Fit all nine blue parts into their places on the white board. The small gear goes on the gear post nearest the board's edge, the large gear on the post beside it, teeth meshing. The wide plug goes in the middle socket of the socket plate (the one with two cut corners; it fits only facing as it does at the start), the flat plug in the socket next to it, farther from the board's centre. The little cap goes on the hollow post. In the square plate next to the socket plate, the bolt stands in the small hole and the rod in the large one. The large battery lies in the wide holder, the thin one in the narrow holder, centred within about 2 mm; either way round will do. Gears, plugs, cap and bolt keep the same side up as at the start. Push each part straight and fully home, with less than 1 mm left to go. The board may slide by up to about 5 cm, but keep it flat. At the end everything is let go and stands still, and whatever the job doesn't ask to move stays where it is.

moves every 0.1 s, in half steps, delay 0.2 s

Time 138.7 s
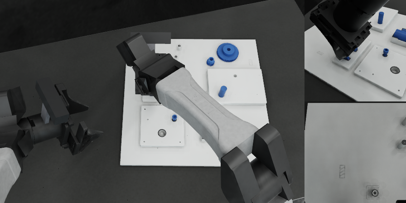C565 R492688348501581558600500499028 L460672317578540548552499415073

R499496501
R499496501
R499496501
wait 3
R500498500500500500482
R500500500500500500482
R500500500500500500492
hold
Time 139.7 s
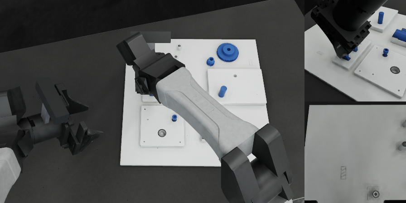C565 R492688348501581559600500499013 L460672317578540548552499415073

R499500499500500500492
R499500499500500500492
R499500499500500500494
R499500499500500500494
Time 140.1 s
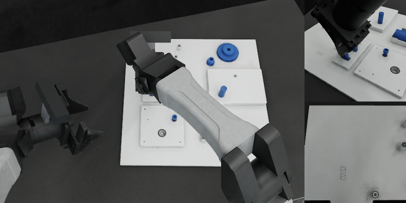C565 R492688349501581559600500499007 L460672317578540548552499415073

R499500499500500500494
R499476501504500504494
R496452504508500506494
R494422506513500510494
R493392507518500513494
R493372507521500516494
R493360507522500517494
R496362504522500517494
R497372503521500516494
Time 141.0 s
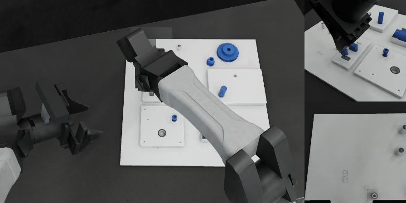C565 R492682349499579562600503499007 L460672317578540548552499415073

R504410496523500503494
R511442492526500492494
R520466489529500484494
R521482488527502476494
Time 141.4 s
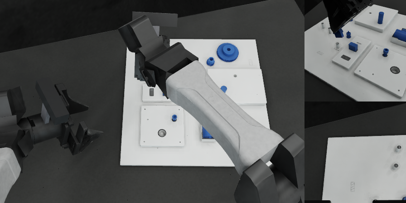C565 R491669350495573569600508499007 L460672317578540548552499415073

R519482493529502475494
R520472498533502477494
R525468498534504475494
R527462499539504474494
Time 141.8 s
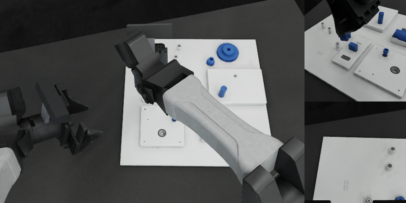C565 R493673348501567574600497501007 L460672317578540548552499415073

R508480503530504479494
R496498504520504486494
R494496503513504493494
R499520501506504492494
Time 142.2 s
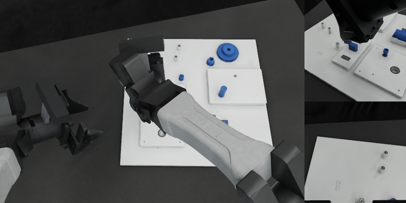C565 R494675347507558581599486502007 L460672317578540548552499415073

R504542499502504490494
R504554496497504489494
R504548493497504489494
R506542492497504489494
